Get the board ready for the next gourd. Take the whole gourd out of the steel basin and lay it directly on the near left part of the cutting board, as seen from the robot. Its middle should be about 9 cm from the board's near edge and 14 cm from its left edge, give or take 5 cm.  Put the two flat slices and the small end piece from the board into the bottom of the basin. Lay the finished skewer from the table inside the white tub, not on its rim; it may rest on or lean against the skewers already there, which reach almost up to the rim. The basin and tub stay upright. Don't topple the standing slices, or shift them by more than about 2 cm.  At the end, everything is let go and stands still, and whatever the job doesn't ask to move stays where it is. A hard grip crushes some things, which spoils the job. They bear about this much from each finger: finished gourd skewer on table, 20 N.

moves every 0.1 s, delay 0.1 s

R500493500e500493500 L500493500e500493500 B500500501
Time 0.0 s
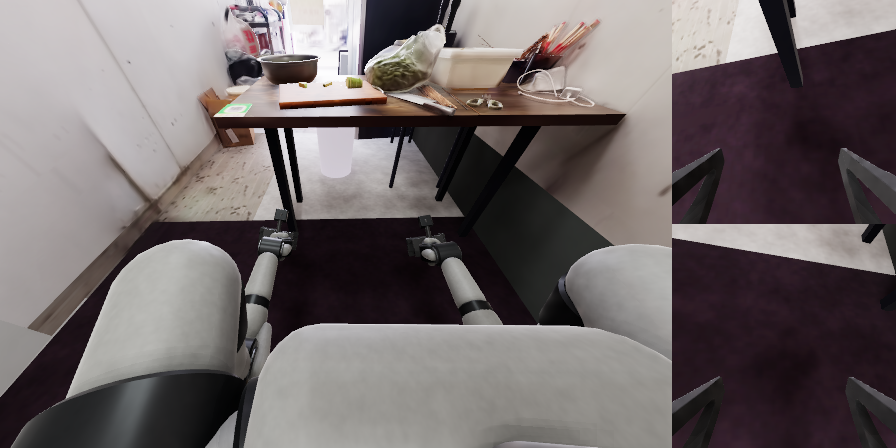C545 R590660383511567573598481502089e581603268 L450654389485564576597523501090e461603271

R497484502e499486501 L498488499e499486500
R497478502e499480501 L498482499e500480500
R498477502e499478501 L498479499e500479500
R498477502e499478501 L498479499e499478500
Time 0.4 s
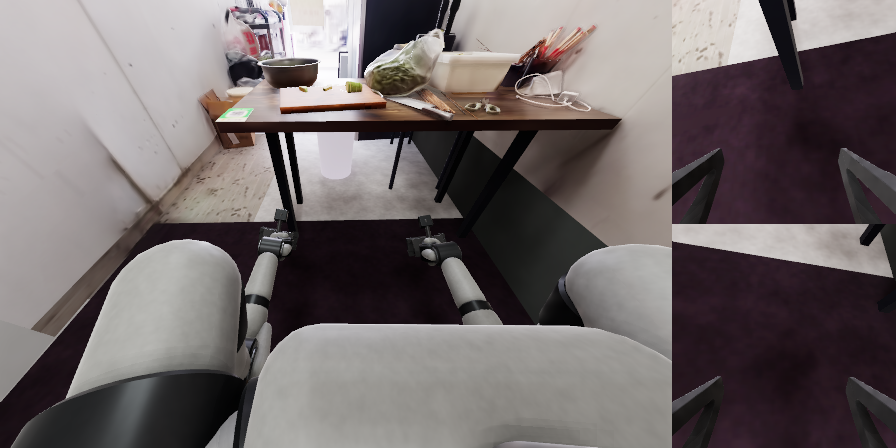C545 R590660383511567573598481502089e581604268 L450654389485564576597523501090e461604271

R498477502e499478501 L498480499e499479500
R498476502e499479501 L498479499e500479500
R498476502e499478501 L498479499e500479500
R499478501e500478501 L498480499e499478500
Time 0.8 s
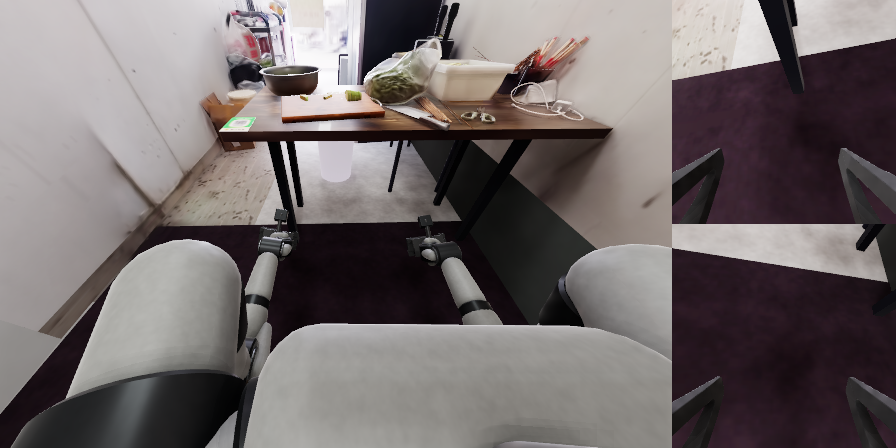C545 R590660383511567573598481502089e581604268 L450654389485564576597523501090e461604271

R499477501e500478501 L498480499e499478500
R499477501e499478500 L498480499e499478500
R499478501e499478501 L498479499e500478500
R498478501e500478501 L498479499e500479500
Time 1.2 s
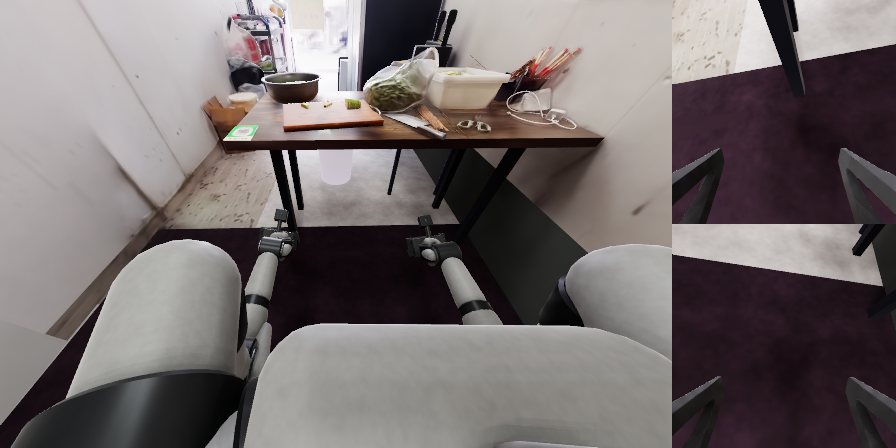C545 R590660383511567573598481502089e581604268 L450654389485564576597523501090e461604271

R499477501e500479501 L498479499e499479500
R499477501e499479501 L498479499e499479500
R499477501e499478501 L498480499e500478500
R499478501e500478501 L498480499e500478500
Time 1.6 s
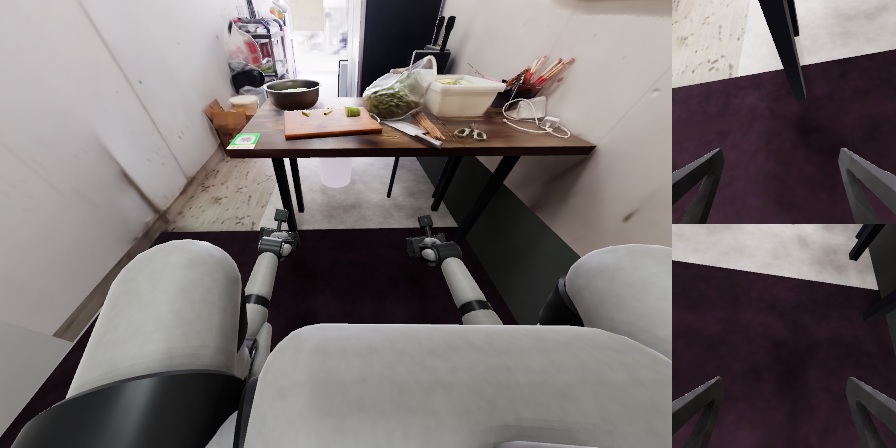C545 R590660383511567573598481502089e581604268 L450654389485564576597523501090e461604271

R498477502e500478501 L498479499e499478500
R499477502e499479501 L498479499e499479500
R499477501e499479500 L498480499e500479500
R498478501e500478500 L498480499e500478500
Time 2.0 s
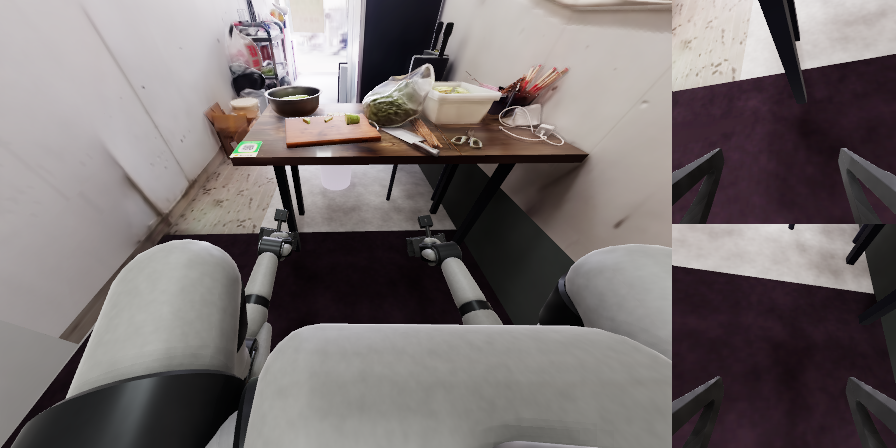C545 R590660383511567573598481502089e581604268 L450654389485564576597523501090e461604271

R499478501e500478501 L498480499e499478500
R499477501e500478500 L498479499e499478500
R499477501e499478500 L498479499e500478500
R499477501e499478500 L498480499e500478500
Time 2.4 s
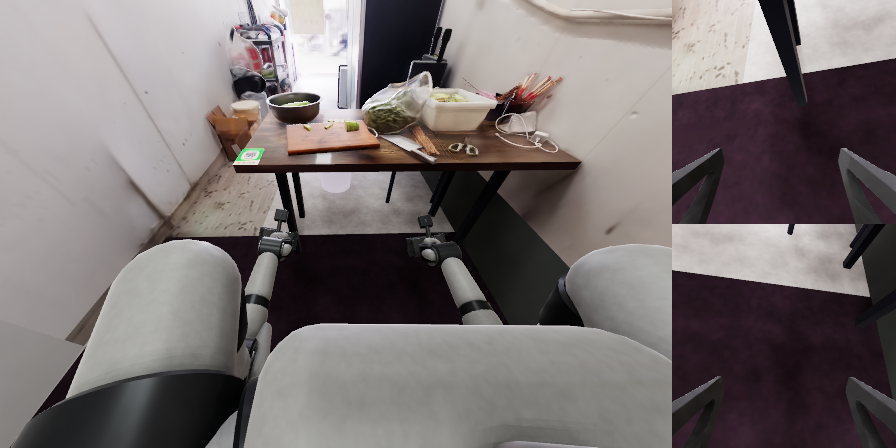C545 R590660383511567573598481502089e581604268 L450654389485564576597523501090e461604271

R498477501e500478500 L498480499e499478500
R499477501e500479501 L498479499e499479500
R499477501e500479501 L498479499e500479500
R499478501e499478501 L498480499e500479500
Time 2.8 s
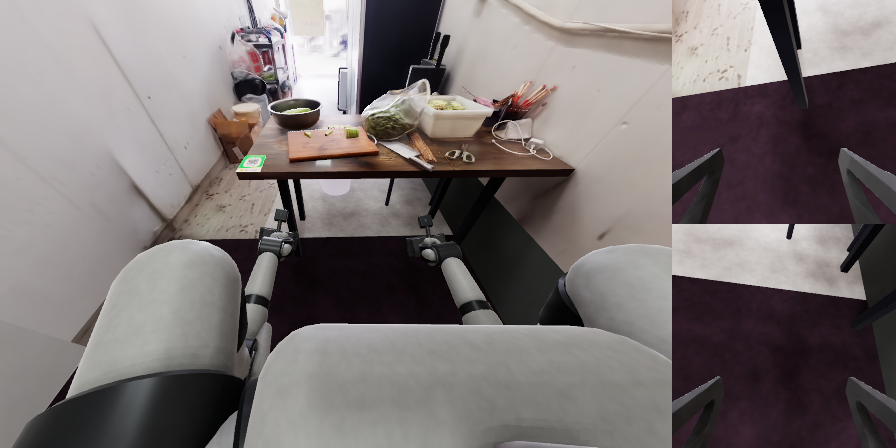C545 R590660383511567573598481502089e581604268 L450654389485564576597523501090e461604271

R499478501e499478501 L498480499e499478500
R498477501e499478501 L498479499e499478500
R498477501e500478501 L498479499e500478500
R499477502e500478501 L498479499e500479500
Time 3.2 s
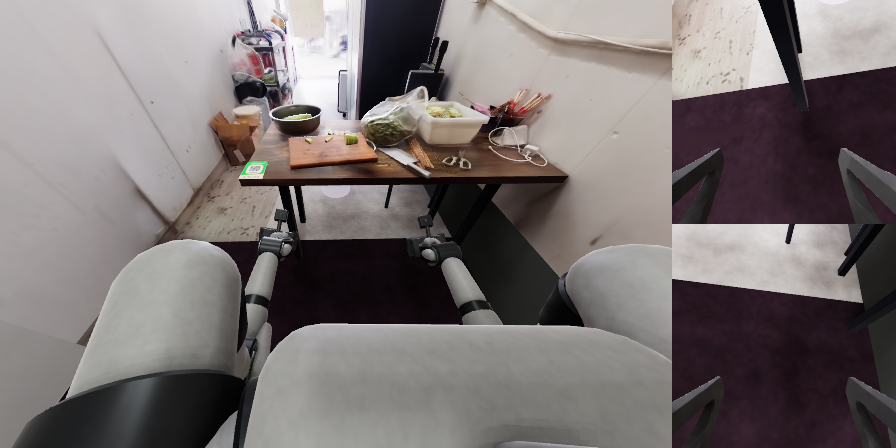C545 R590660383511567573598481502089e581604268 L450654389485564576597523501090e461604271

R499477502e499478501 L498479499e499479500
R499477501e499479500 L498480499e499478500
R499478501e500479500 L498480499e499478500
R499478501e500478501 L498480499e500478500
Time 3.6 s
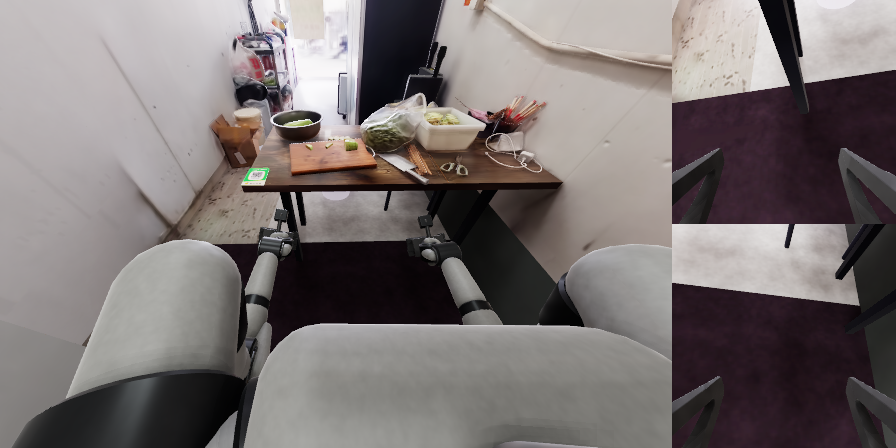C545 R590660383511567573598481502089e581604268 L450654389485564576597523501090e461604271

R499477501e500478500 L498480499e500478500
R499477501e499478500 L498479499e500478500
R499477501e499478500 L498479499e499478500
R498477501e500478501 L498479499e499478500
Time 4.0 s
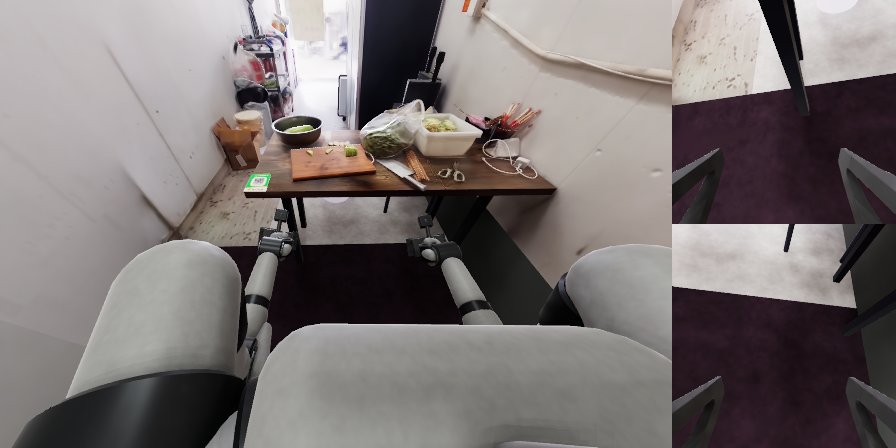C545 R590660383511567573598481502089e581604268 L450654389485564576597523501090e461604271

R498477501e500479501 L498479499e500479500
R499478501e500480501 L498480499e500480500
R499486501e499487501 L498488499e499487500
R499493501e499493501 L498494499e499493500
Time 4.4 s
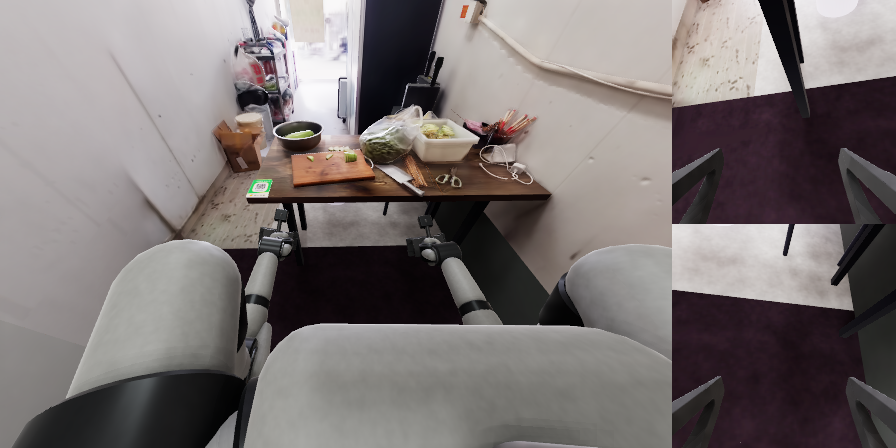C545 R590660383511567573598481502089e581605268 L450654389485564576597523501090e461605271

R499497501e500497501 L498499499e499498500
R499497501e500499501 L498501499e500499500
R499498501e499499501 L498500499e500499500
R499498501 L498499499
R499498501
R499498501
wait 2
R492492496497495498500 L502492498497503501500
R484484492494490496500 L505484496494506502500
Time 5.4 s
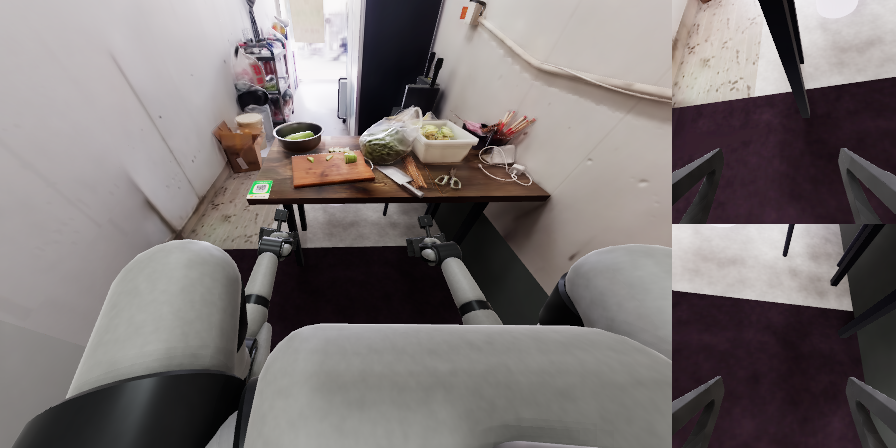C545 R588660383511569572598481504089e583603268 L450654388485565574597523500090e459603271

R470470486490481494500 L510469495488513503500
R465462481486476491500 L513457495484518504500
R462452484487473489500 L511445498484519506500
R463450486487473489500 L511444497483519506500
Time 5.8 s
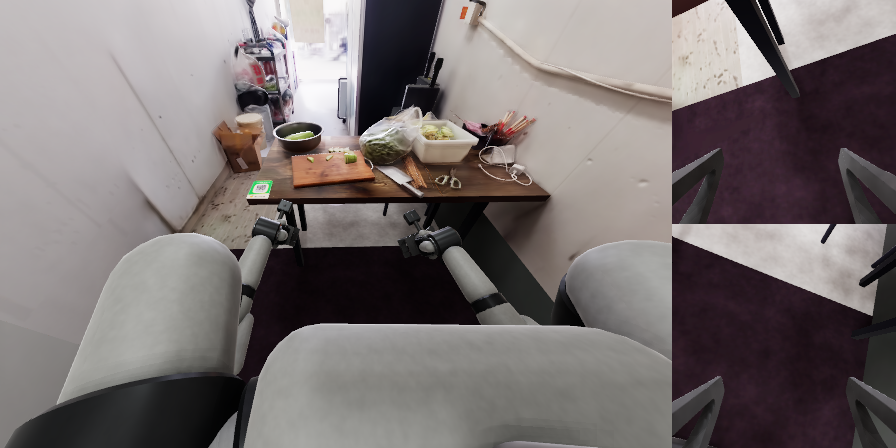C545 R572647375496581558589476539089e593595271 L455640385496579561593526473090e448593276

R463450487486473489500 L513444497482520505500
R463449489486473489500 L510442500483520506500
R462446492487473489500 L508439503483519507500
R463445494487474489500 L507438503482518507500
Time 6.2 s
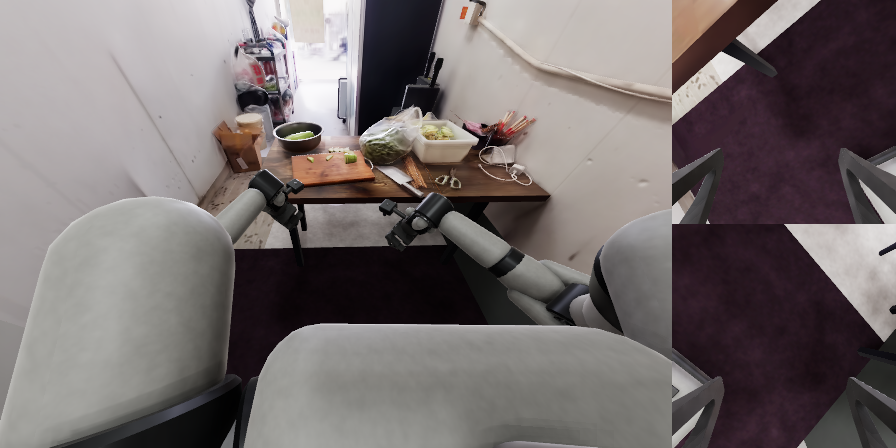C545 R553629367488593535561479576089e602573286 L463621382505593536577519439090e437567289

R463445497487475489500 L507436507484517506500
R461443499487475490500 L508434510486517506500
R456446500489475493500 L509442511489515505500
R460451500491478493500 L514450510491514503500
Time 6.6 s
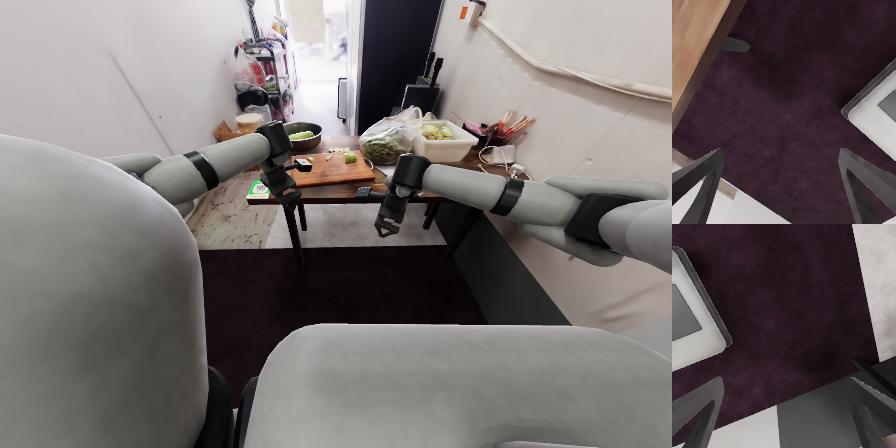C545 R540610365494599511528491596089e596544301 L466600383502599511559507420090e440537300

R471466499493484494500 L511465507492511502500
R477475498494488496500 L508477503493508502500
R487485499497493497500 L505486502496505502500
R493491500499496498500 L504491501498503501500
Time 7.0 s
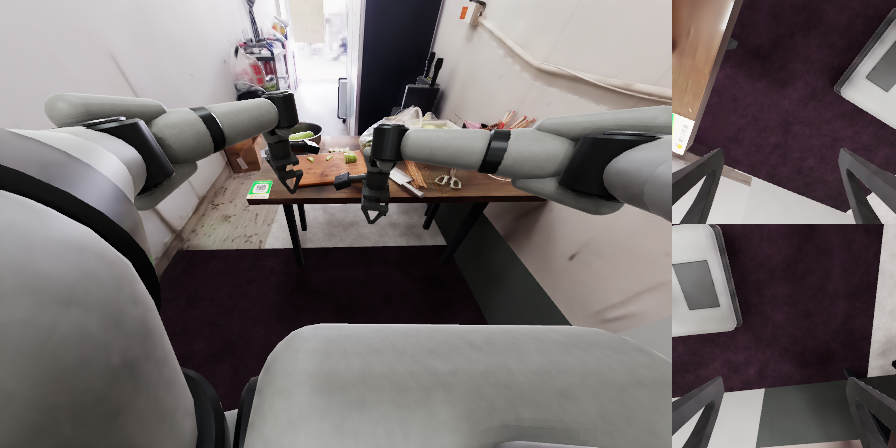C545 R530600364498600501511500599089e587530306 L469590385500600501549501413090e447526303

R497496500 L502496500
R499498500
Le503495500
Le503495500
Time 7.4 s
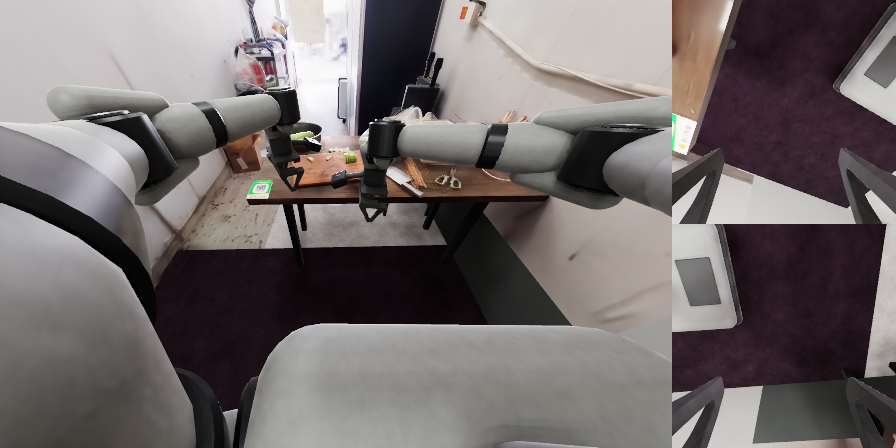C545 R530599364498600500510500600089e586528306 L469589384499600499549500413090e448525303

L501498501
L501498502
L500498501
L500498501
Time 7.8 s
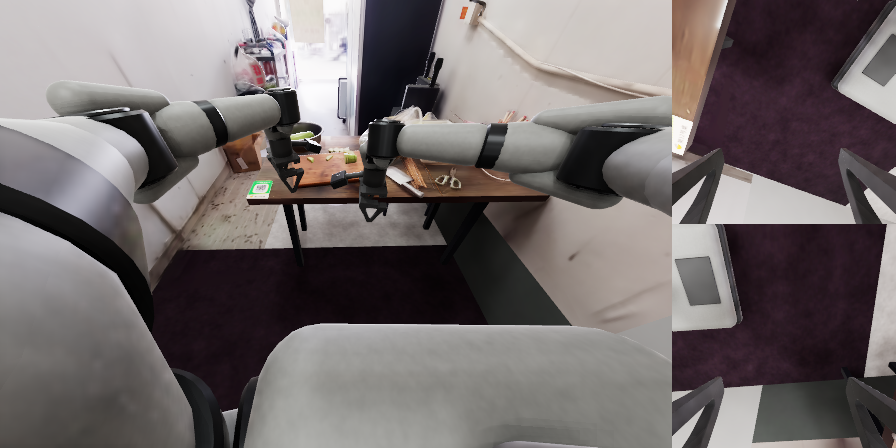C545 R530599364499600500509500600089e585528306 L469589384499600499548500412090e449524303

hold
hold
hold
hold
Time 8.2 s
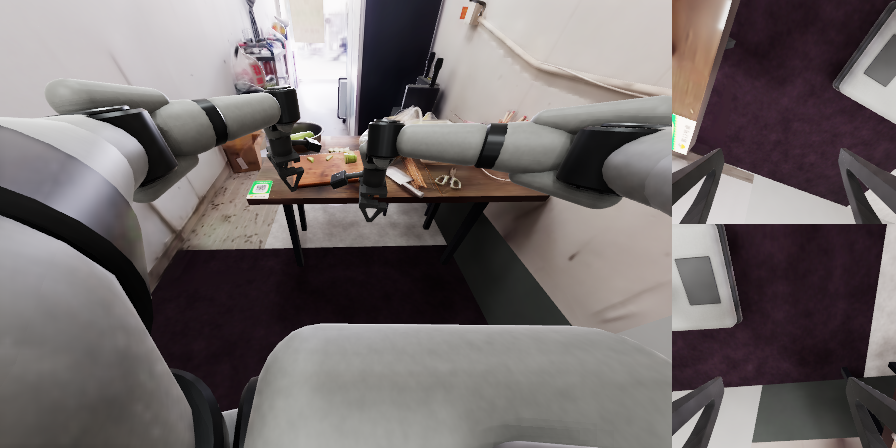C545 R530599364499600500509500600089e585528306 L469589385499600500548500412090e449524303

B505501500
B510501500
B514501500
B518502500
B518502500
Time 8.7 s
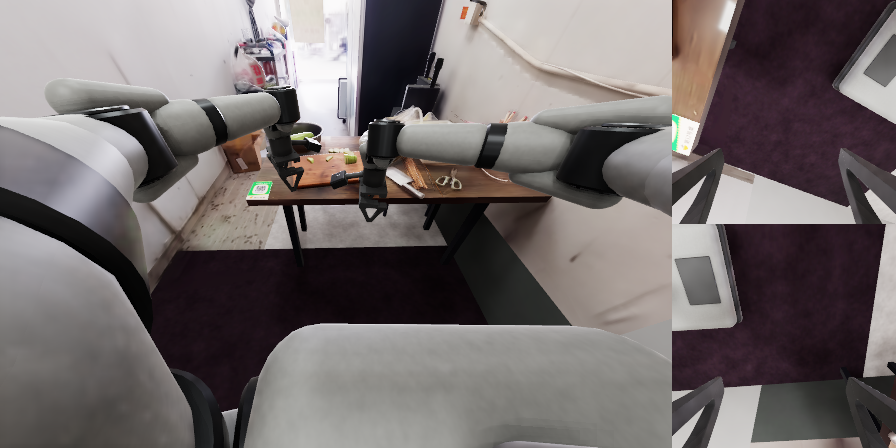C545 R530599364499600500509500600089e585528306 L469589385499600500548500412090e449524303

B519502500
B519502500
B519502500
B519503500
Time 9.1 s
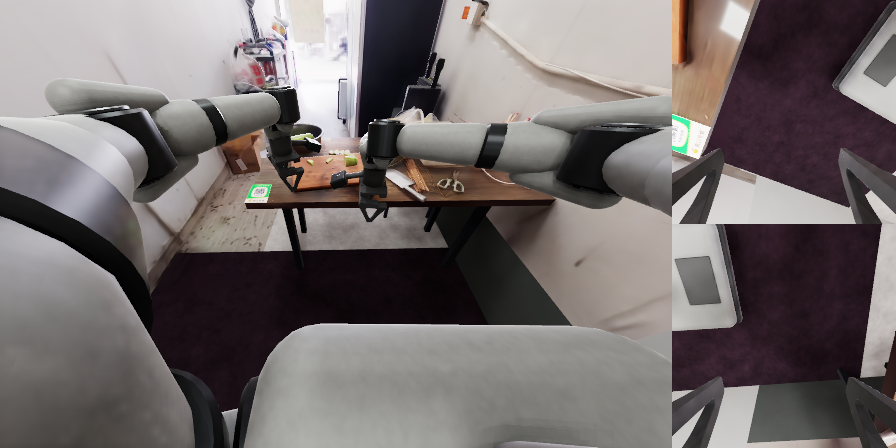C545 R530599364499600500509500600089e585528306 L469589385499600500548500412090e449524303

B519503500
B519503500
B519502500
B518502500
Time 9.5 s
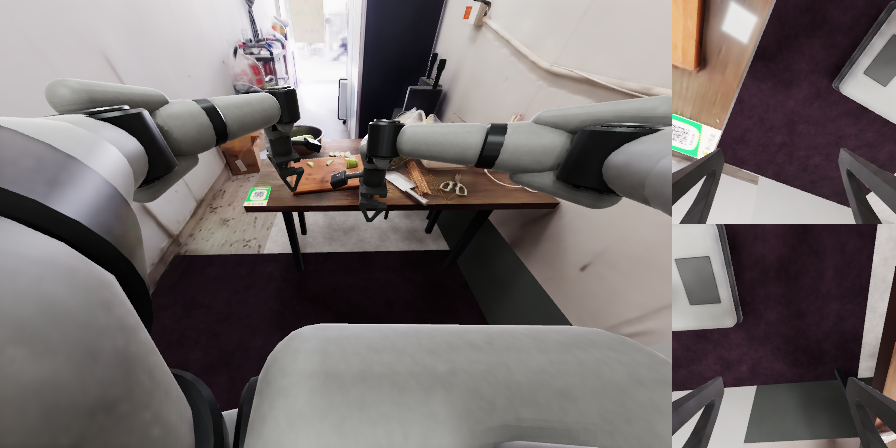C545 R530599364499600500509500600089e585528306 L469589385499600500548500412090e449524303

B518502500
B518502500
B519502500
B519502500
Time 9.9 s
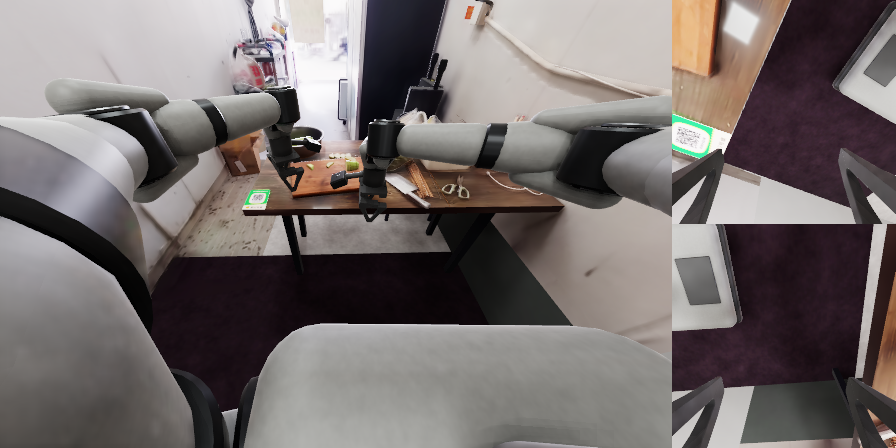C545 R530599364499600500509500600089e585528306 L469589385499600500548500412090e449524303

B519502500
B519503500
B518503500
B518503500
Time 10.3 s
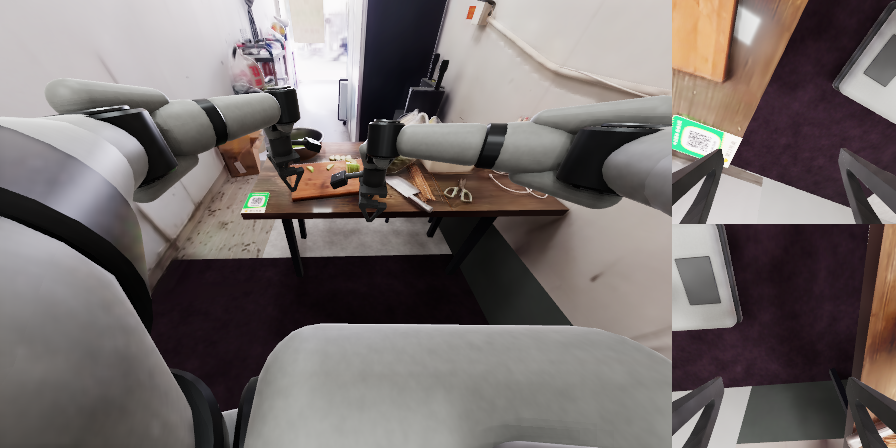C545 R530599364499600500509500600089e585528306 L469589385499600500548500412090e449524303

B518502500
B519502500
B519502500
B519502500
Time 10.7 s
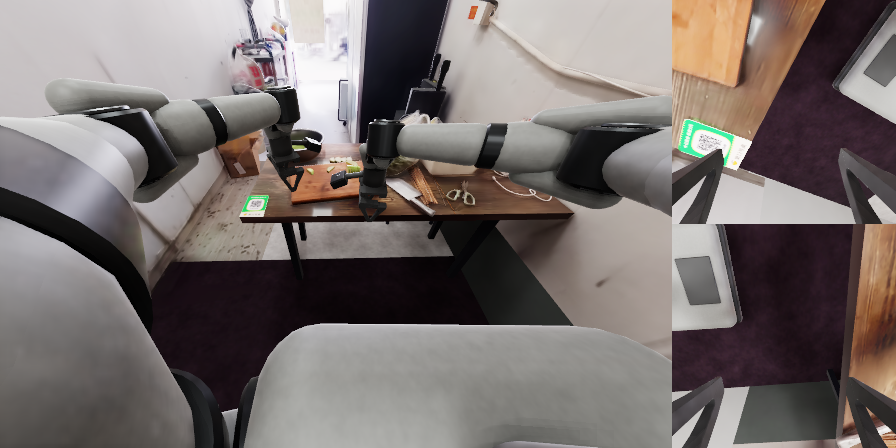C545 R530599364499600500509500600089e585528306 L469589385499600500548500412090e449524303

B519502500
B519502500
B519502500
B519502500
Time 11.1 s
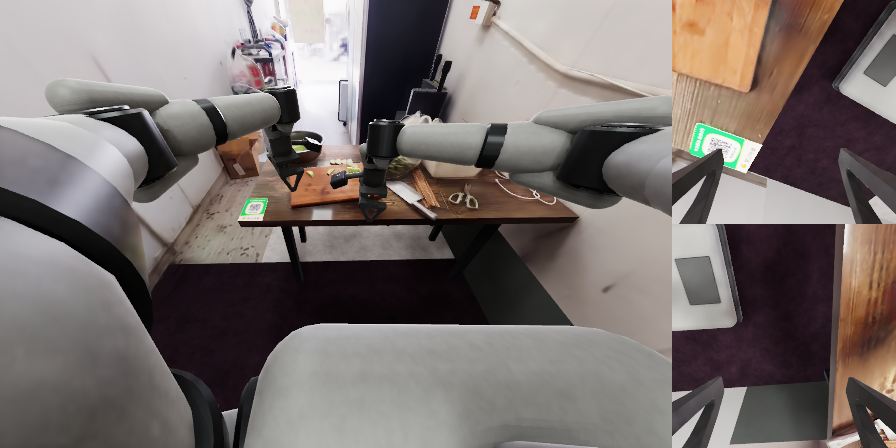C545 R530599364499600500509500600089e585528306 L469589385499600500548500412090e449524303

B519503500
B518503500
B518503500
B518502500
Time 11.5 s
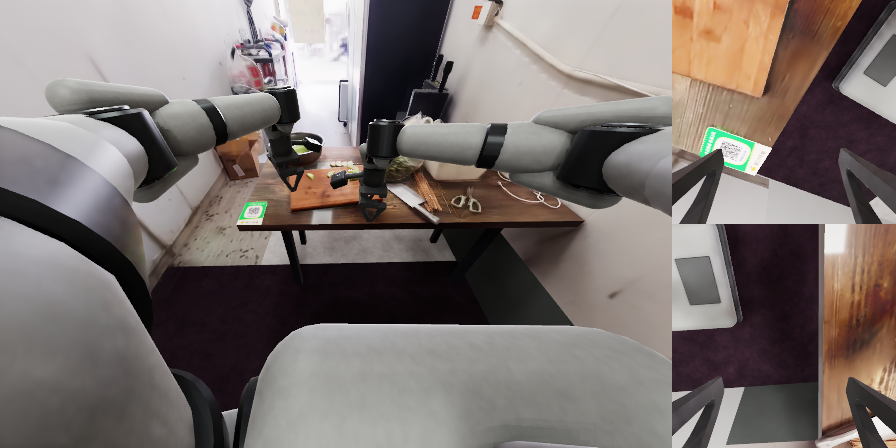C545 R530599364499600500509500600089e585528306 L469589385499600500548500412090e449524303

B519502500
B519502500
B519502500
B519502500
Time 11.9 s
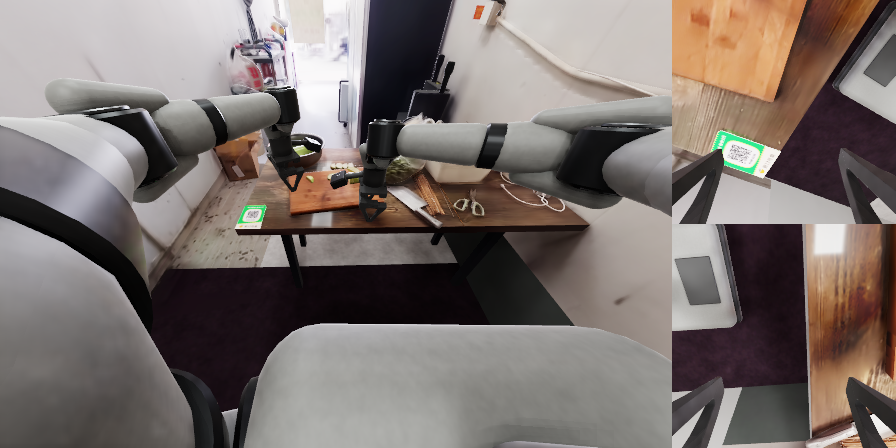C545 R530599364499600500509500600089e585528306 L469589385499600500548500412090e449524303

B519502500
B519502500
B519503500
B518503500
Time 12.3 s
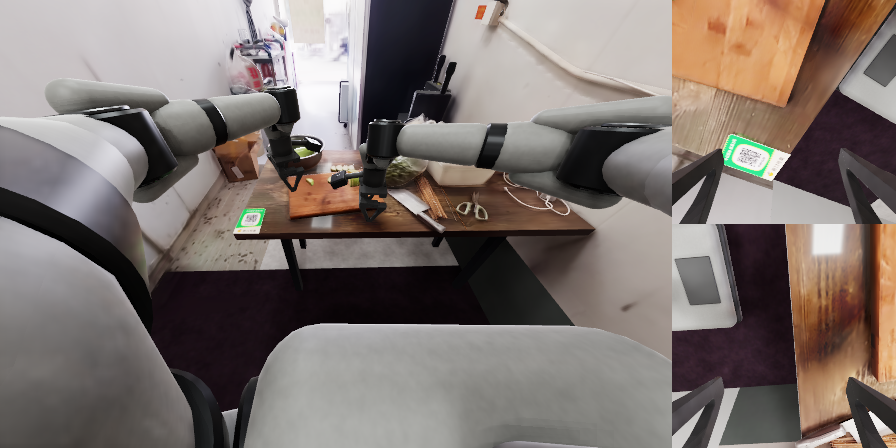C545 R530599364499600500509500600089e585528306 L469589385499600500548500412090e449524303

B518503500
B518502500
B519502500
B519502500
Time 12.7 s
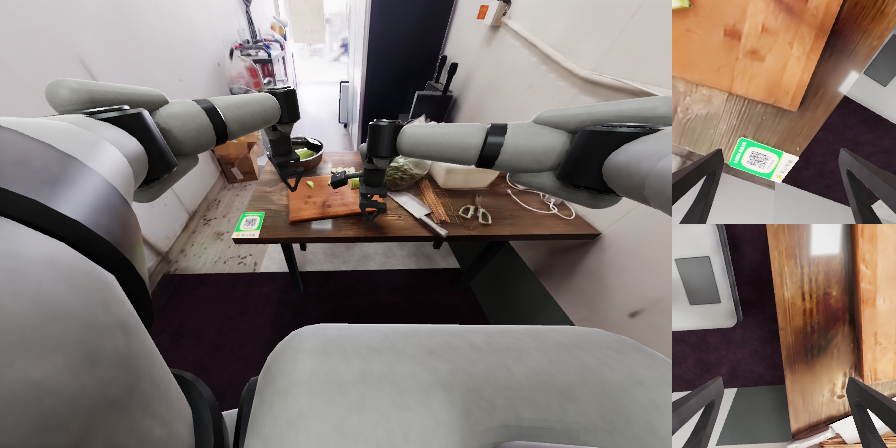C545 R530599364499600500509500600089e585528306 L469589385499600500548500412090e449524303

B519502500
B519502500
B519502500
B519502500
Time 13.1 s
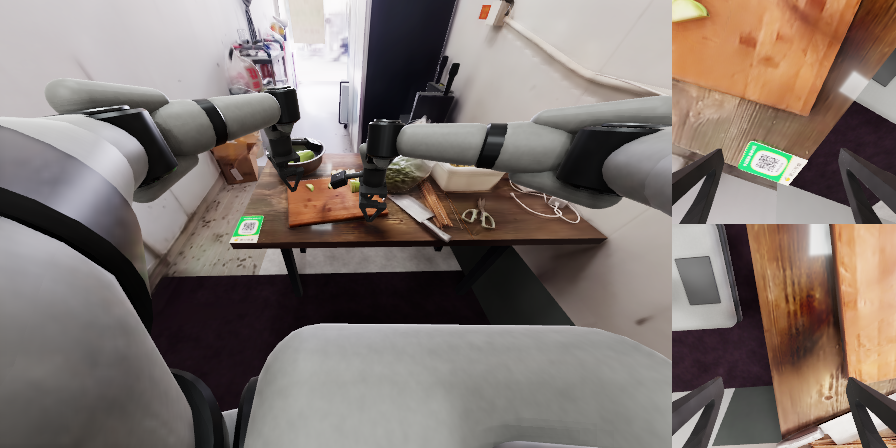C545 R530599364499600500509500600089e585528306 L469589385499600500548500412090e449524303

B519502500
B519503500
B518503500
B518503500
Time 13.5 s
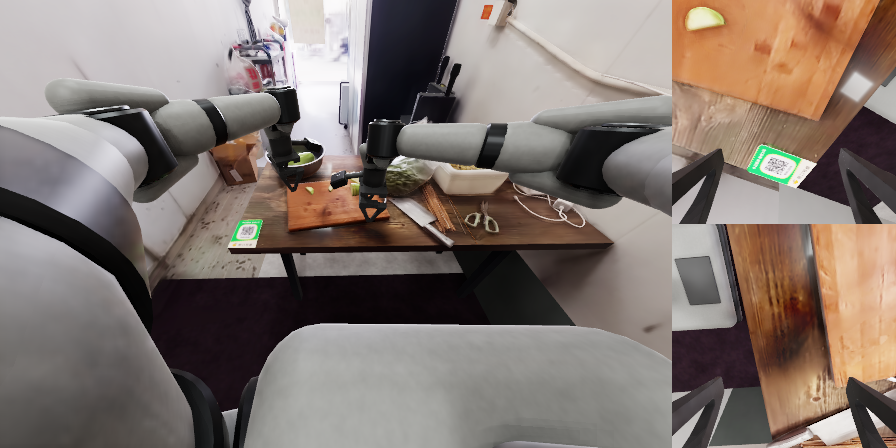C545 R530599364499600500509500600089e585528306 L469589385499600500548500412090e449524303

B518502500
B519502500
B519502500
B519502500
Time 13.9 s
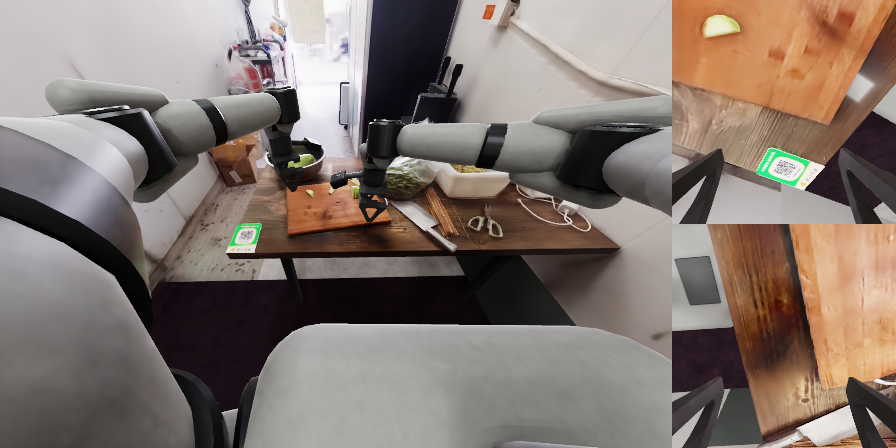C545 R530599364499600500509500600089e585528306 L469589385499600500548500412090e449524303

B519502500
B519502500
B519502500
B519503500
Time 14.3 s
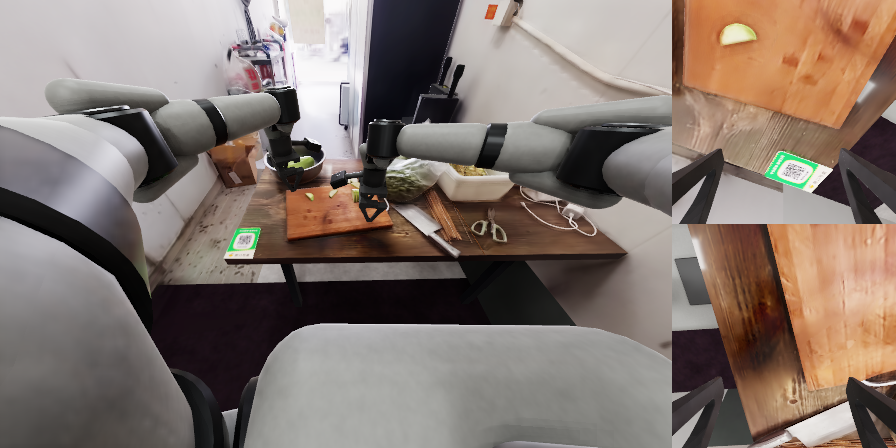C545 R530599364499600500509500600089e585528306 L469589385499600500548500412090e449524303

B518503500
B518503500
B518502500
B519502500
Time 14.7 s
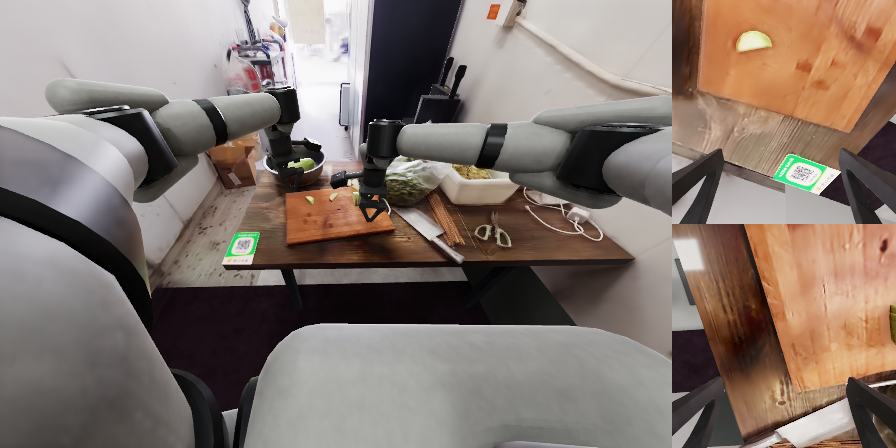C545 R530599364499600500509500600089e585528306 L469589385499600500548500412090e449524303

B519502500
B519502500
B519502500
B519502500
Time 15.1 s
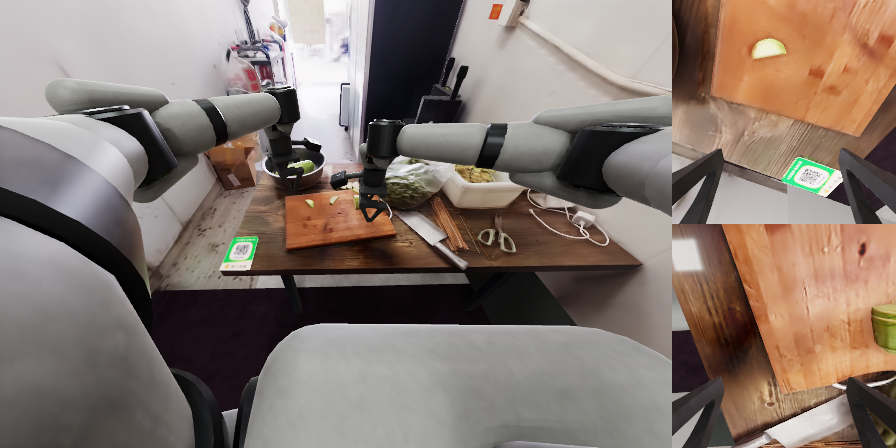C545 R530599364499600500509500600089e585528306 L469589385499600500548500412090e449524303

B519502500
B519502500
B518503500
B518503500
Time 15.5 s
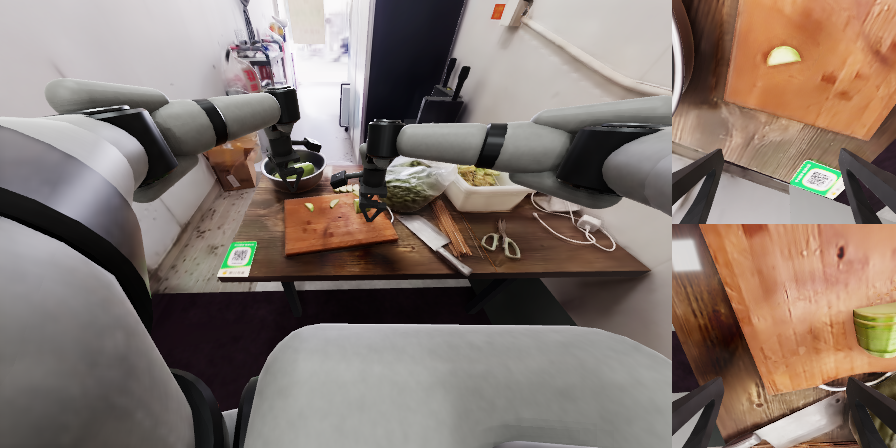C545 R530599364499600500509500600089e585528306 L469589385499600500548500412090e449524303

B518503500
B519502500
B519502500
B519502500
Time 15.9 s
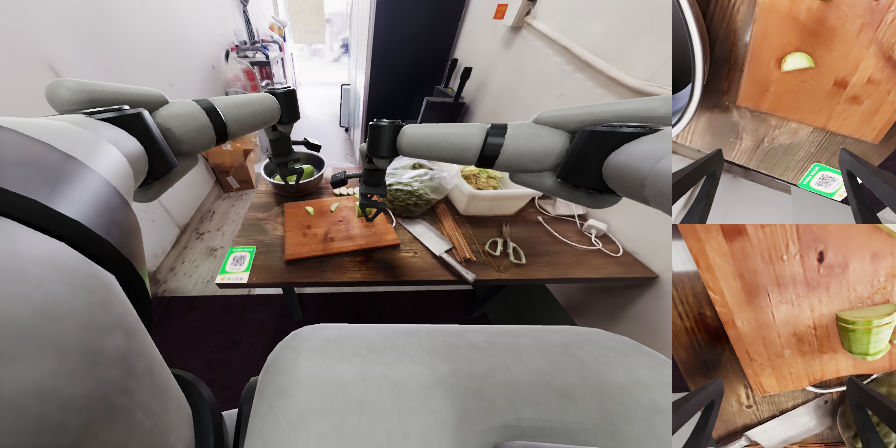C545 R530599364499600500509500600089e585528306 L469589385499600500548500412090e449524303

B519502500
B519502500
B519502500
B519502500
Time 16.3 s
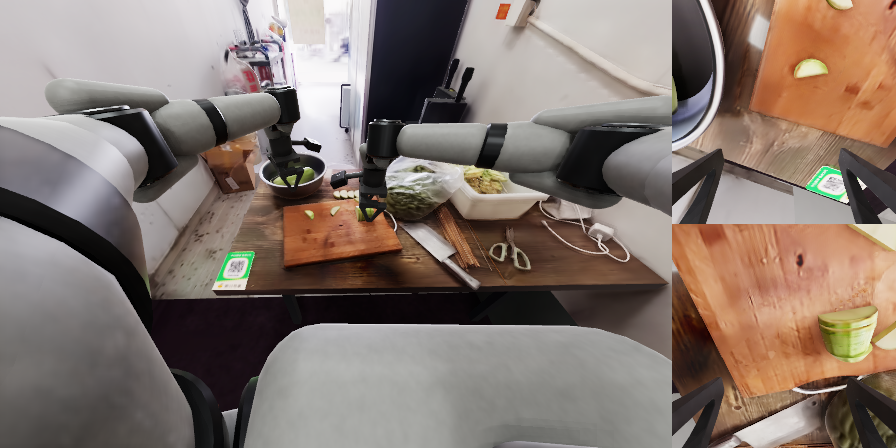C545 R530599364499600500509500600089e585528306 L469589385499600500548500412090e449524303

B519502500
B518503500
B518503500
B518503500
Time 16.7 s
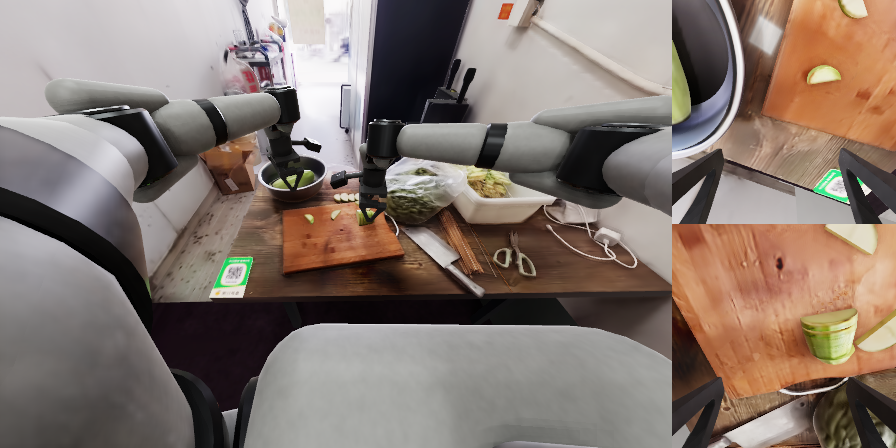C545 R530599364499600500509500600089e585528306 L469589385499600500548500412090e449524303

B519502500
B519502500
B519502500
B519502500
